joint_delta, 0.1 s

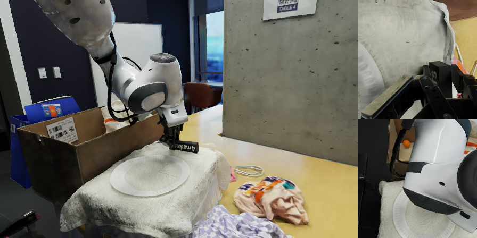R joints -8 48 9 -93 21 163 62, 781 11 178, 40 21 -89, 91 4 42, 34. Camera 173 -404 481, 81 52 -27, 53 -85 -4

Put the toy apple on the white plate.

R505498493499500499504499
